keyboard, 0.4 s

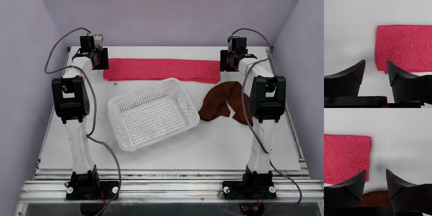R 324 897 751, 1 74 67, 100 -1 -1, 46. L -313 890 760, 1 73 68, 100 -1 0, 48. Camera 953, 0 87 50, 100 0 0

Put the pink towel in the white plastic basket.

R> a17 f19 w10 k2 e4 j1 x1 L> d2 f25 w17 i1 e2 j1 x2
